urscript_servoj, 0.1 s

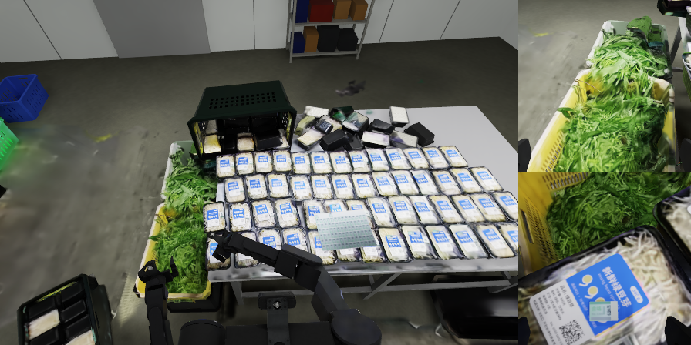R joints -48 -7 72 -63 -42 3 51, 442 229 138, 24 56 -79, 92 -39 1, 87. L joints -17 -24 29 108 30 -5 -32, 355 468 212, 92 21 -34, 22 -98 -1, 99. Camera -55 36 1335, 62 -1 -79, -3 -100 -2
servoj([-0.8314, -0.1276, 1.2579, -1.1079, -0.7302, 0.0511, 0.8944]) # right
rq_move(32) # right
servoj([-0.2978, -0.4102, 0.4995, 1.8870, 0.5176, -0.0858, -0.5507]) # left
rq_move(3) # left

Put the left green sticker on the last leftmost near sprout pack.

servoj([-0.8358, -0.0687, 1.2220, -1.2519, -0.7492, 0.0118, 0.9616]) # right
rq_move(0) # right
